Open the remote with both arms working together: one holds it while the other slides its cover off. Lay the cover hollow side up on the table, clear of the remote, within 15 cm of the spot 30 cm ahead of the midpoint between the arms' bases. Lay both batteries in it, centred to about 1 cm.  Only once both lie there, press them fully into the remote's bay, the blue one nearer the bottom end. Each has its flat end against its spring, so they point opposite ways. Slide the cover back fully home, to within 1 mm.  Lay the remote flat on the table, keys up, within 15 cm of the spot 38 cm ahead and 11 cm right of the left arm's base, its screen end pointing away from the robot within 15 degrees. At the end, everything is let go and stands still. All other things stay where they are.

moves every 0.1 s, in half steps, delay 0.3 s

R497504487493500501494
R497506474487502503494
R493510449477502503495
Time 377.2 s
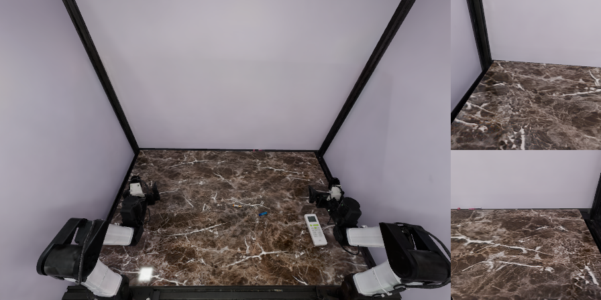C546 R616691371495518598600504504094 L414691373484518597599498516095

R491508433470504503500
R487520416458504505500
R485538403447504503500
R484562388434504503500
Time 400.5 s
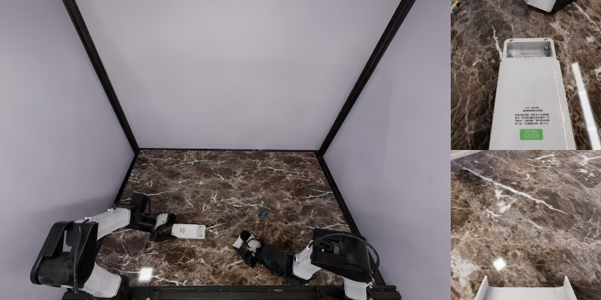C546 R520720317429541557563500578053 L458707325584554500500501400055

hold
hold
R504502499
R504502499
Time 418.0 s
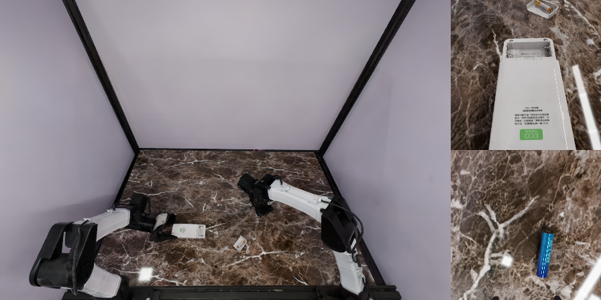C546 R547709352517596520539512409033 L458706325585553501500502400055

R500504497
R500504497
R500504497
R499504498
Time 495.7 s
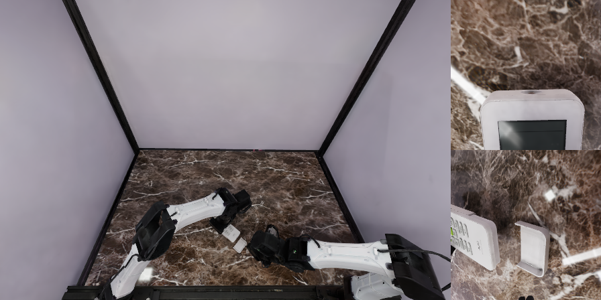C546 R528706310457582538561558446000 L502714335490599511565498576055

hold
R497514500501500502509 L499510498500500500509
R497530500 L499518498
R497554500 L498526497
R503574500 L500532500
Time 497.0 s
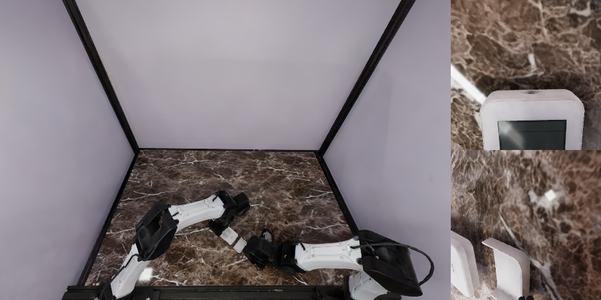C546 R525718311456581539561559447000 L500718334489599510565500576055

R522522496 L503520500
R522522496 L503518500
R519520495 L501512502
R510510500 L503506500
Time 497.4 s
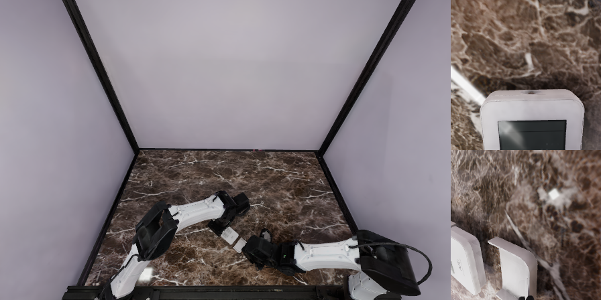C546 R524718311455580539560560447000 L501719334489599511565499576055

R504502502 L503506500
L501506502
L501506502
L501506502
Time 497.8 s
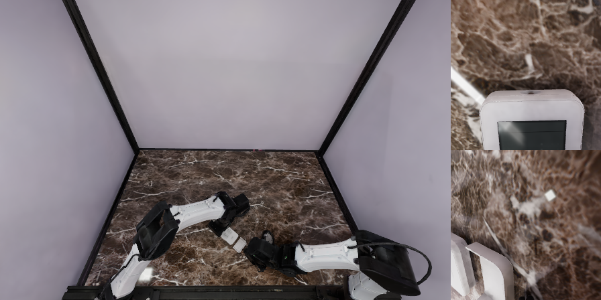C546 R527721310456581539561559447000 L501720334489599511565499576055

L501506502
L500506500
L500506500
L499506498
L499506498
L508506494
L517506489
L523504484
L530504479
L535504473
L538504468493498495500
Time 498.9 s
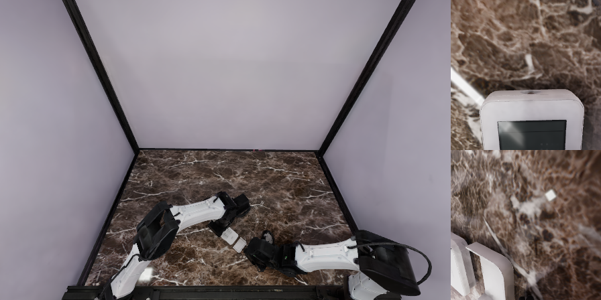C546 R526721310456581539561559447000 L501720334488599512566499576055

L540504464492498493500
L540502461492498493500
L539502459489498493500
L541502458489498493500
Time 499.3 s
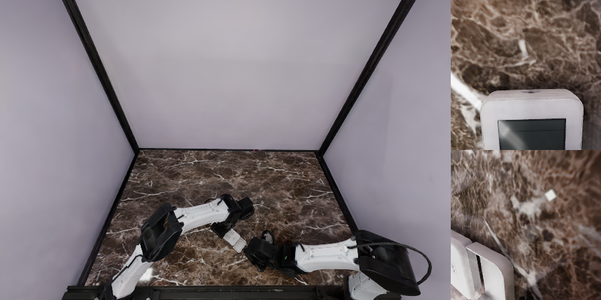C546 R526721310456581539561559447000 L503720333485598514566499575055

L541500458489498493500
L540500456489498493500
L538500455488498494500
L538500455487500493509
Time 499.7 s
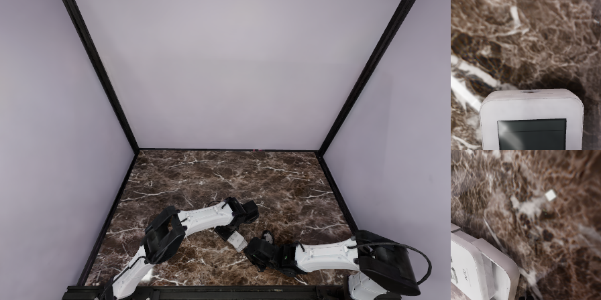C546 R526721310456581539561559447000 L508720330486598516566497575056

L537500456485500491500
L534498456485502491500
L534498456484502490500
L534498456486502488500
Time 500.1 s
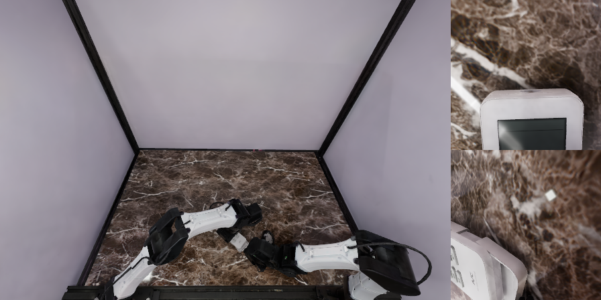C546 R527721310456581539561559447000 L509720330484597517565498576056

L534498456485502487500
L534498458485502487500
L532498457485502487500
L532498457483502488500
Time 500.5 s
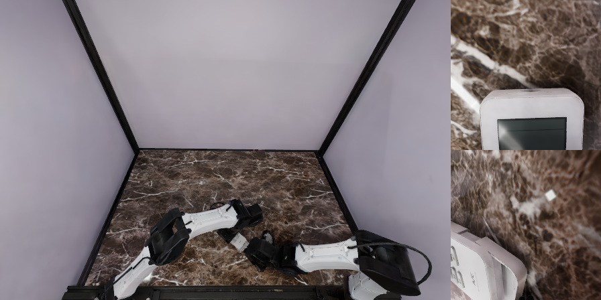C546 R527721310456581539561559447000 L509721329483597517565498576056

L532498457485502487500
L532498457485502487500
L531498458485502487500
L531498458483502488500
L531498458483502488500
L531498458485502487500
L530498461485502487500
L530498461485502487500
L530498461486502488500
L530498461486502488500
L529498462486502488500
L527498463484500490500
L524498469484500490500
L522498470486500488500
L523498472487500490500
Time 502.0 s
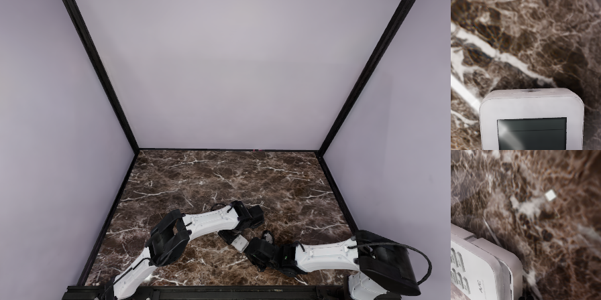C546 R527721310456581539561559447000 L510721328484597517565498576056

L522498473487500490500
L520498474487500490500
L517498476489500493500
L514498482491500495500
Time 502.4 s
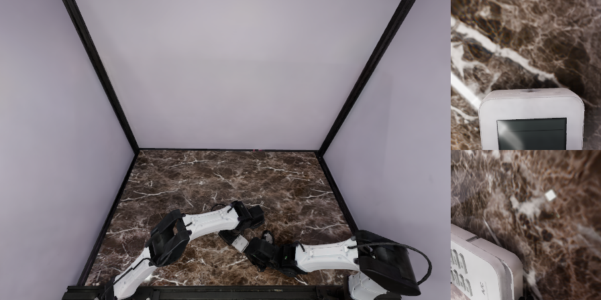C546 R527721310456581539561559447000 L511721327485598516565498576056

L514498482491500495500
L512498483492502493500
L512496486492502493500
L512498486493502495500
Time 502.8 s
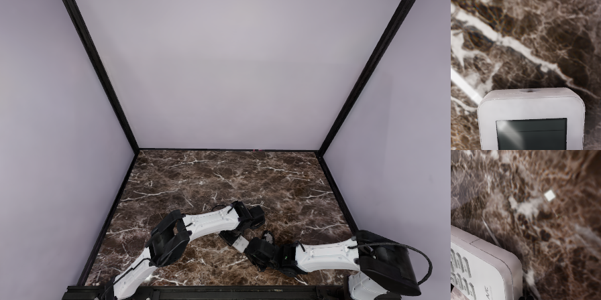C546 R527721310456581538561558446000 L512721326486598514565499576056

L509498485493502495500
L509496485493502495500
L509498485493502495500
L509498485493502495500
L509498485493502495500
L509498485493502495500
L509498485493502495500
L509498485493502495500
R502502496500500500490 L509498485493502495490
R505502493 L509498485493502495490
R518488484 L509498485493502495490
R531476475 L509498485493502495490
R548442460 L509486485493502495490
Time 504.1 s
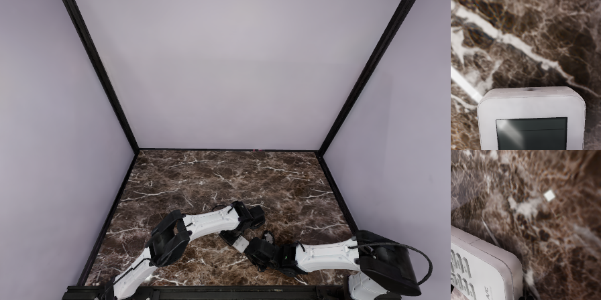C546 R527721310456581538561558446000 L512721326486598514565499576055

R553408451 L504474492
R544390455 L494452505
R542396462 L487432515
R533438477 L457420539507508505490
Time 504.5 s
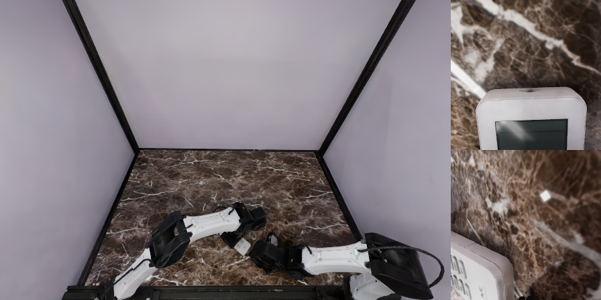C546 R532718306458583537562556446000 L514721323489599511566500576055

R520468490 L429412558509518508490
R503478498 L386418584510534510490
R491474502 L351416609512546506490
R485470504503500508500 L324420632516556500490
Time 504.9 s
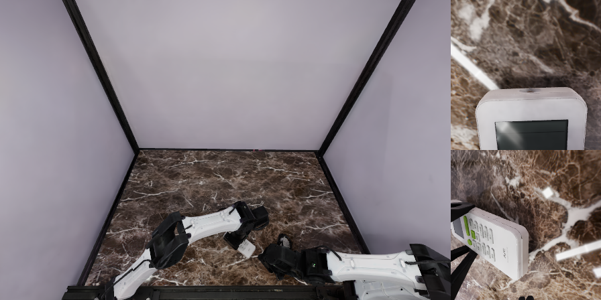C546 R539706300457582537562557446000 L518718320494600504567501574055

R482468504505500509500 L324430645519566495490
R481468505503500510500 L328442647523574497490
R481470505503500510500 L332454642527580499490
R487478503503500508500 L332458636530580502490
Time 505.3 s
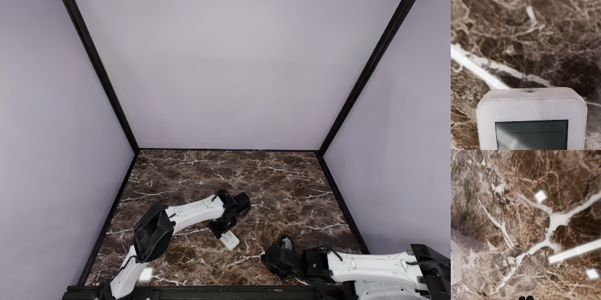C546 R541707300460584537564554445000 L500714330495600500578504562055

R494490502 L330458633532580505490
L343464623533574510490
L354474612533570513490
L383490584530558515490
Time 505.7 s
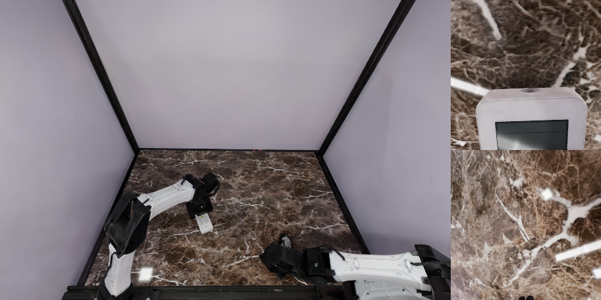C546 R539704300457582538562558446000 L477713347502600504593497536055

L405502564527546515490
L433506545524530514490
L449508532521518514490
L457496529518508514490
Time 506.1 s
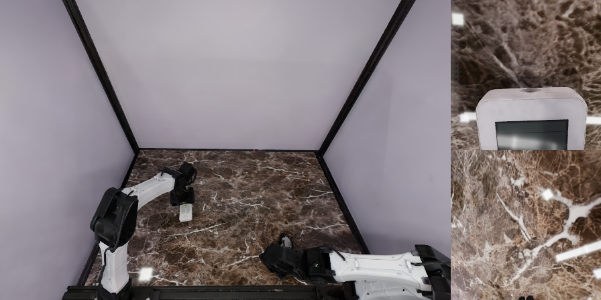C546 R538703300457582538562558447000 L460715361506599510599493509055

L457488526515504513490
L454482523514500515490
L452482520512498516490
L450484517511498517490
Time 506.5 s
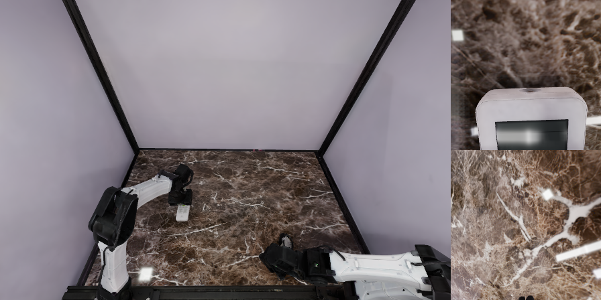C546 R538703300457581538562558447000 L458719363508599514600492498055

L451484515508496517490
L453484514510496515490
L461482512508496514490
L472482509507498512490
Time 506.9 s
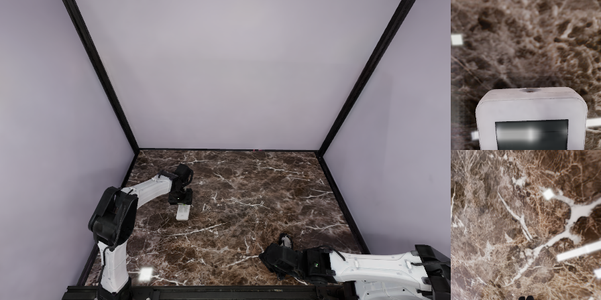C546 R538703300456581538561558447000 L458719364508598515600492497055

L485480507507498509490
L492482503505498506490
L497488502
L500496500
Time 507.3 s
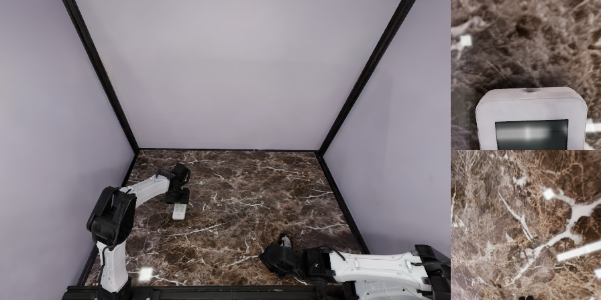C546 R538703301456581539561558447000 L454719365504598517600497498055

hold
L504500499
L506500501
L504500502
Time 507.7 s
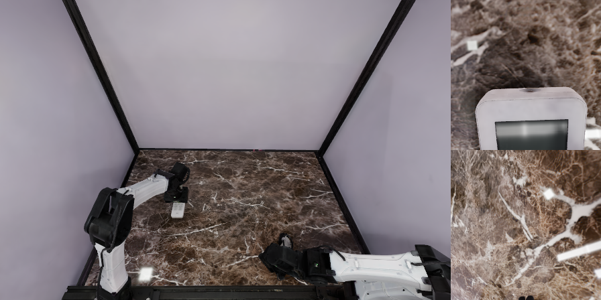C546 R538703301456581539561558447000 L452717366501598520600499498055

L505500503
L504500505
L505500503
L504500505
L502500503
hold
L502504499
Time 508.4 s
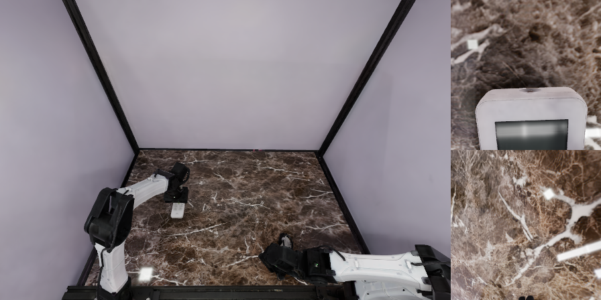C546 R538703301456581539561558447000 L452717366501598519600499498055

L502504499
L503516500500502497490
L503526500
L502536496
L501544492496502501490
L497550487491502502490
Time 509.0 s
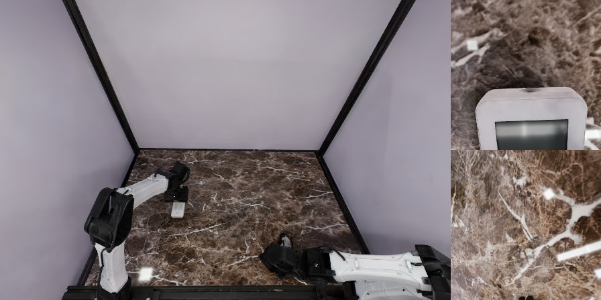C546 R538703301456581539561558447000 L452716366501598520600499499055

L498548484490502503490
L497536487493502501526
L500522490497502500526
L500504490499502498521
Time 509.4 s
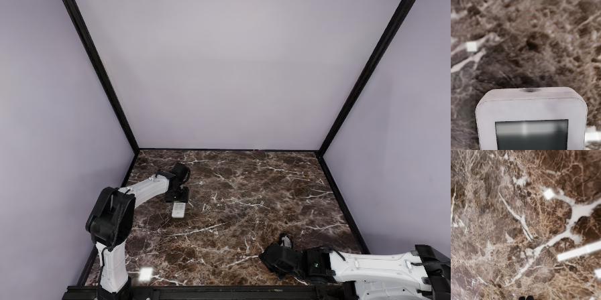C546 R538703301456581539561558447000 L452719366501598519600499499055

L500490487
L498464478
L498438471
L498396458
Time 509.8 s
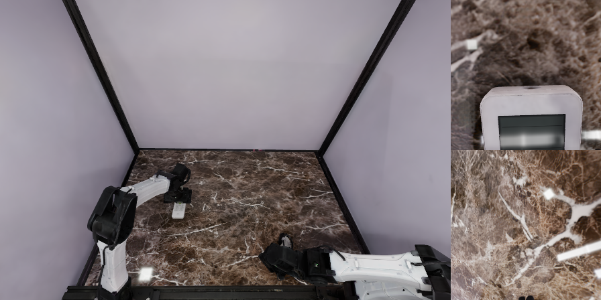C546 R538703301456581539561558447000 L453720367501598519600499499080

L497366451
L499368447
L498388443
L495440451494500502500
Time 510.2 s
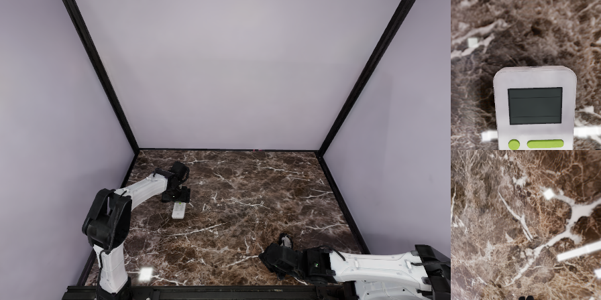C546 R538703301456581539561558447000 L452712364501598519600499499080

L492480461490500503500
L493502472492500503500
L496504482494500502500
L497502487
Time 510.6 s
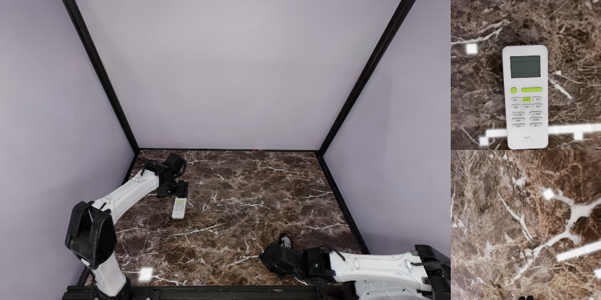C546 R538703300456581538561558447000 L452694359503597523600497499080

L499502488
L498502491
L499500493
L499500493
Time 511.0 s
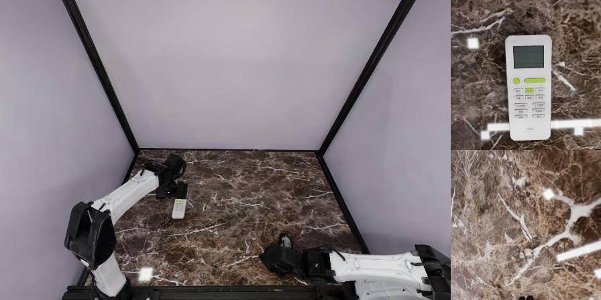C546 R538703300456581538561558447000 L452695358502598520600498499080

L498502494
L499502496
L499504496
L499506498
L499504498
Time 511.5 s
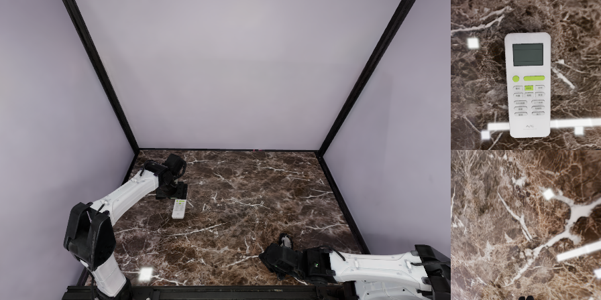C546 R538703300456581538561558447000 L452694357502598520600498499080

hold
hold
hold
hold
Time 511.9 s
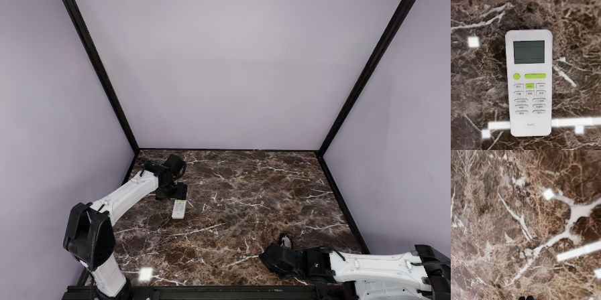C546 R538703300456581538561558447000 L452694357502598520600499499080

hold
hold
hold
hold
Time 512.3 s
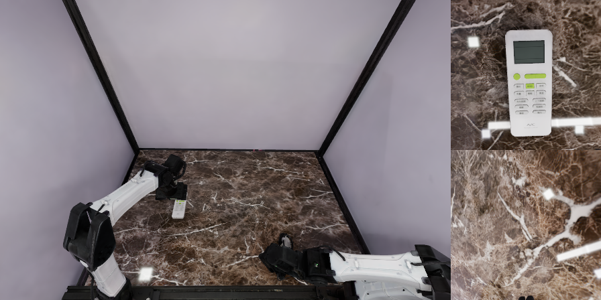C546 R538703300456581538561558447000 L452695357502598519600499499080

hold
hold
hold
hold
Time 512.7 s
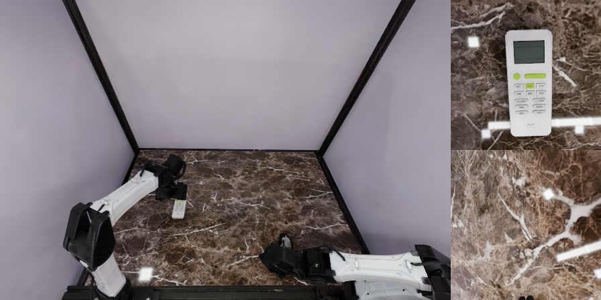C546 R538703300456581538561558447000 L452695357502598519600499499080

hold
hold
hold
hold
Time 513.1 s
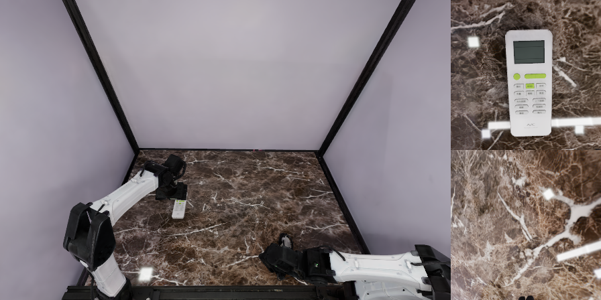C546 R538703300456581538561558447000 L452695357502598519600499499080

done
